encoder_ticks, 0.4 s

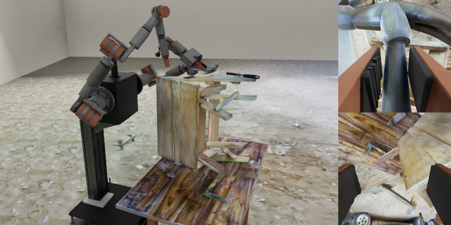R joints 53 95 2 -22 121 123 -151, 355 -99 780, 14 17 -98, -41 91 10, 57. L joints -30 82 -24 -88 -61 114 -65, 511 154 714, 81 -4 -58, -17 -97 -17, 22. Camera 946 -1676 1093, -32 88 -34, 94 34 0
2654,3123,2065,1797,3421,3443,332,57,1708,2986,1777,1043,1349,3349,1304,22

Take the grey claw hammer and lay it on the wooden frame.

2652,3121,2063,1794,3420,3443,332,57,1755,2908,1783,1084,1408,3424,1157,0
